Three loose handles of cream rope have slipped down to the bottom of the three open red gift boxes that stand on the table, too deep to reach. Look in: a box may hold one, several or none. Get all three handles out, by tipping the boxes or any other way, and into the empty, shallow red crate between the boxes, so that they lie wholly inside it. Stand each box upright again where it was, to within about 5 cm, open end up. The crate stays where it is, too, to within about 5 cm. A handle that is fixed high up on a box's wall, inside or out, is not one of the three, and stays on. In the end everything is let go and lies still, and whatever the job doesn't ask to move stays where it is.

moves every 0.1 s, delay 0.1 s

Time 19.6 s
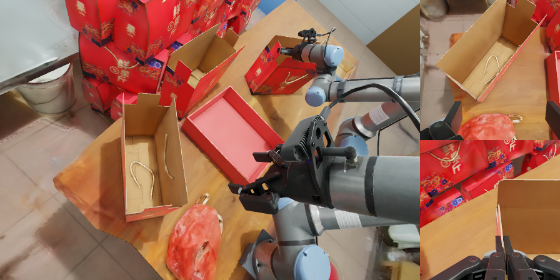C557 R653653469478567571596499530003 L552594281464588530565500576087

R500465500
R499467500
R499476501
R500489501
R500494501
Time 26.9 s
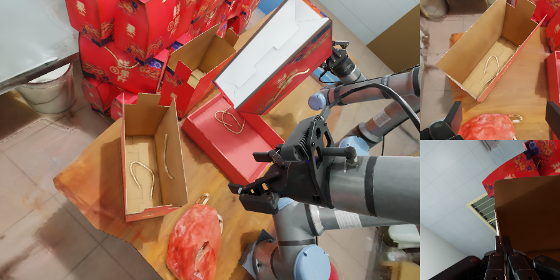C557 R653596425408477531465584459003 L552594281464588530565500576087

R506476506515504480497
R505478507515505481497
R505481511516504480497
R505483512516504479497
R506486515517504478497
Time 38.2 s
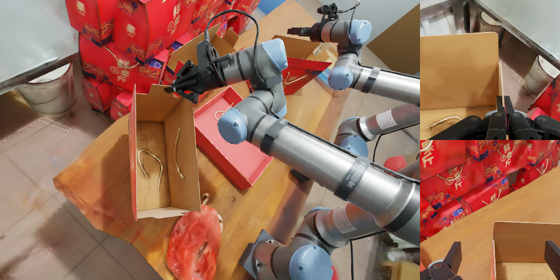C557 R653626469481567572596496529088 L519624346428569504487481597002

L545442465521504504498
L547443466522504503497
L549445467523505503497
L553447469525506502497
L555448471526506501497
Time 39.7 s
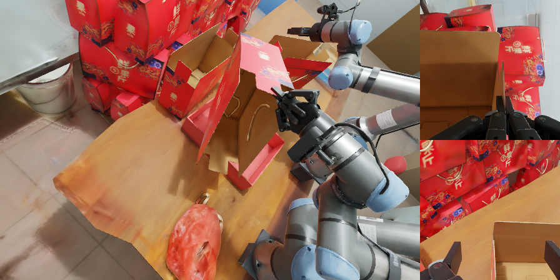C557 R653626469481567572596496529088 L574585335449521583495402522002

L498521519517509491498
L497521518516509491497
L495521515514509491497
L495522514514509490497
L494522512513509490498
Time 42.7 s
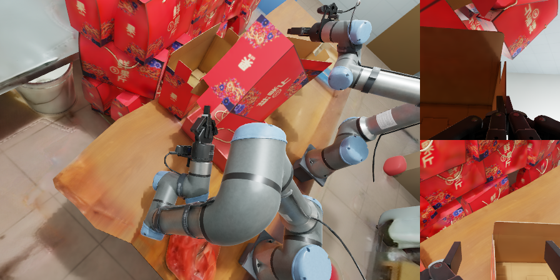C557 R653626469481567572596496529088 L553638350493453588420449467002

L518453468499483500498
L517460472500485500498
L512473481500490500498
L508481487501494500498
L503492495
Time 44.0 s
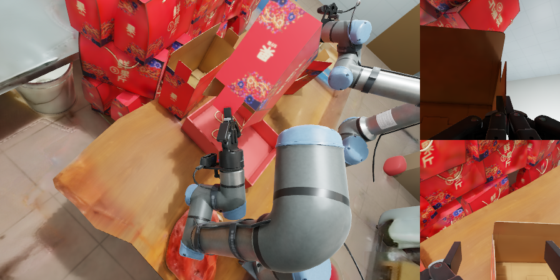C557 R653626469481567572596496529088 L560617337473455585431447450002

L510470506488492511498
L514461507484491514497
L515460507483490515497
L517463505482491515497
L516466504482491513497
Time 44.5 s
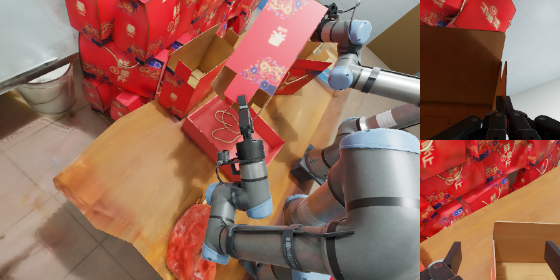C557 R653626469481567572596496529088 L565603340469468589449427456002

L515472502483492511497
L514475501483492511497
L513479499484493510497
L512481497484494510497
L511484496484494509497
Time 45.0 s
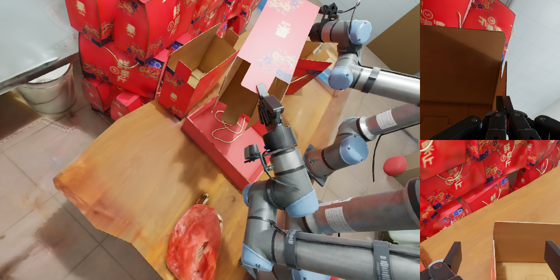C557 R653626469481567572596496529088 L571591340462486591468409473002

L510486495484494509497
L510487494483494509497
L508488492483494509497
L506489490482494509497
L504489489481493509497
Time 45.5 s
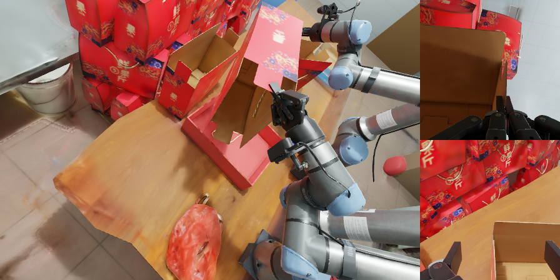C557 R653626469481567572596496529088 L574585337454504589482402495002

L501490486479493509497
L499491484477492509497
L493493480475492509497
L489494479473492509497
L479498480472492509497
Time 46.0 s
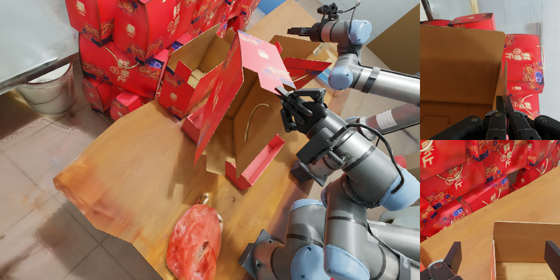C557 R653626469481567572596496529088 L573582330441527577494404529002

L473502483472492508497
L461511490471493507497
L455517495471493506497
L447529506470494504497
L444536514471493503497
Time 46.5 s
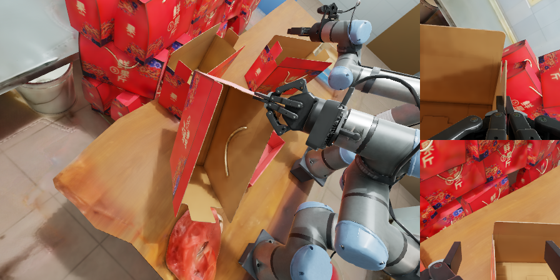C557 R653626469481567572596496529088 L558586324429548551499427568002

L442546524472494500497
L444550529474495499498
L447554533475496498498
L450555534476496498498
L453557535477496497498
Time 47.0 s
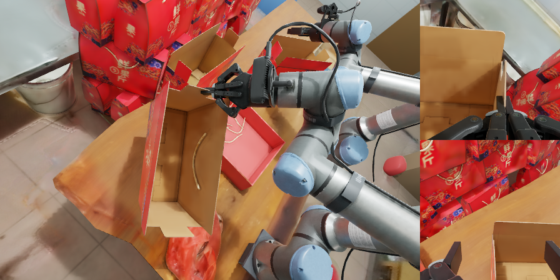C557 R653626469481567572596496529088 L533607336426564521492461592002

L455558535478496496498
L457560534479496496498
L458562533479496496498
L466560526483497496498
L474557521487498497498
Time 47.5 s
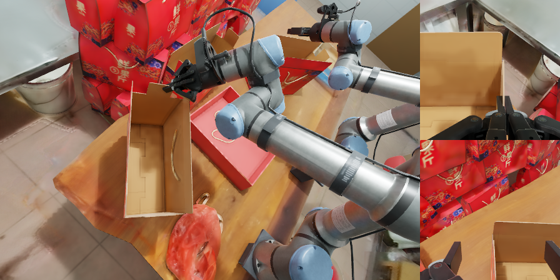C557 R653626469481567572596496529088 L511636352430570490484498599002

L487547511493499498498
L493538507496500499498
L498526502
L500521501
L501512500
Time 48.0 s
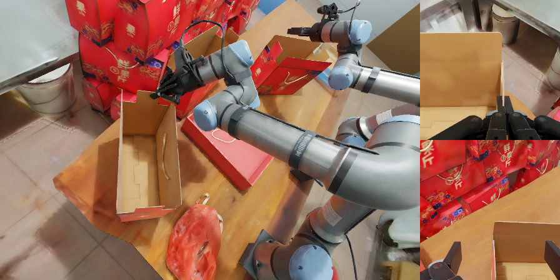C557 R653626469481567572596496529088 L507651355431571485483504599002

L501506500
hold
hold
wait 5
L500501500500500500537
L500500500500500500537
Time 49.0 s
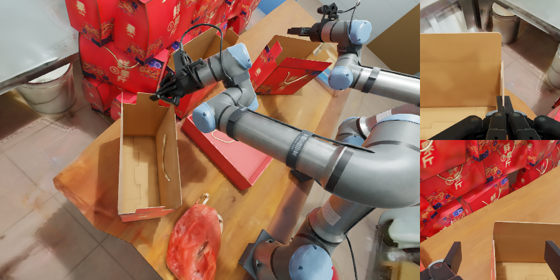C557 R653626469481567572596496529088 L507653355431571485483504599002

L500500500500500500537
L500499500500500500524
L500492500500500500511
L500485500
L499465500
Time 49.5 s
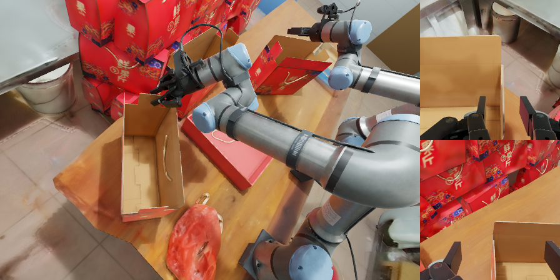C557 R653626469481567572596496529088 L508652355431571485483505598038

L499452500
L499441500501500501540
L500442500501499501540
L500455500501499501540
L500468500500500500535
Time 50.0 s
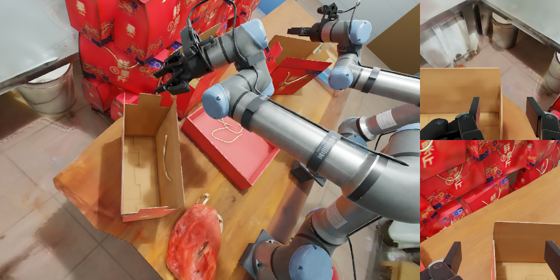C557 R653626469481567572596496529088 L507629355431571485483504598065

L500486500500500500522
L499492500500500500509
hold
hold
hold
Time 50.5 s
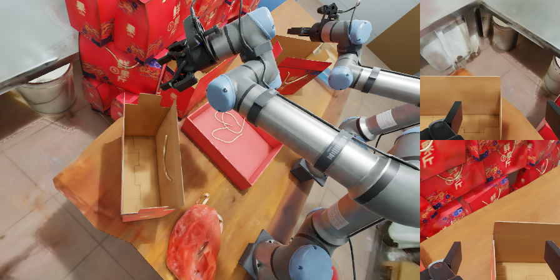C557 R653626469481567572596496529088 L507626355431571485483504598087

hold
hold
hold
hold
hold
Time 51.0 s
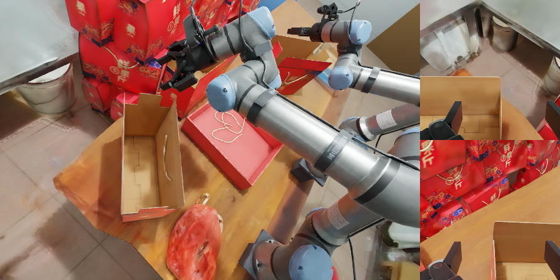C557 R653626469481567572596496529088 L507626355431571485483504598087

hold
hold
hold
hold
hold
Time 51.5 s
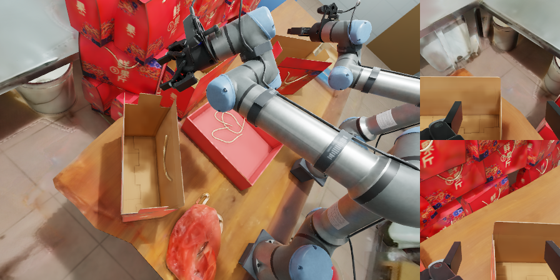C557 R653626469481567572596496529088 L507626355431571485483504598087

done
